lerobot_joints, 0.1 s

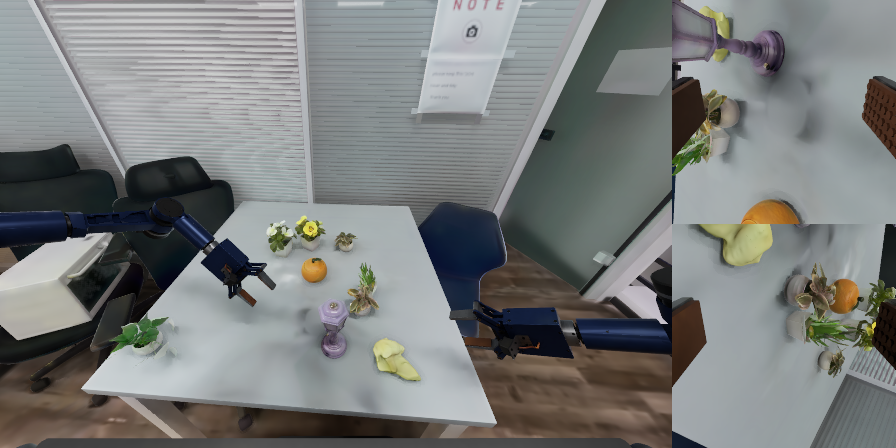R joints -31 -29 -145 -2 -19 -13, 316 -284 175, 41 69 -60, 29 53 80, 75. L joints 15 33 -79 29 -66 -10, 422 195 159, -26 -68 -69, -11 73 -67, 75. Torso joints 30. Base. Camera 14 -1 668, 83 0 -55, 0 -100 0
{"right_j1.pos": -30.5, "right_j2.pos": -28.8, "right_j3.pos": -145.1, "right_j4.pos": -1.8, "right_j5.pos": -18.7, "right_j6.pos": -13.0, "right_grip.pos": 100, "left_j1.pos": 15.0, "left_j2.pos": 32.6, "left_j3.pos": -78.6, "left_j4.pos": 29.4, "left_j5.pos": -66.5, "left_j6.pos": -10.3, "left_grip.pos": 100, "t1.pos": 30.1, "forward.pos": 0.0, "left.pos": 0.0, "turn_left.pos": 0.0}

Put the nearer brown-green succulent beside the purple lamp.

{"right_j1.pos": -32.8, "right_j2.pos": -23.7, "right_j3.pos": -147.1, "right_j4.pos": 8.1, "right_j5.pos": -7.8, "right_j6.pos": -8.3, "right_grip.pos": 100, "left_j1.pos": 20.3, "left_j2.pos": 39.0, "left_j3.pos": -73.4, "left_j4.pos": 21.7, "left_j5.pos": -62.1, "left_j6.pos": -17.2, "left_grip.pos": 100, "t1.pos": 30.0, "forward.pos": -0.2, "left.pos": 0.1, "turn_left.pos": 0.0}
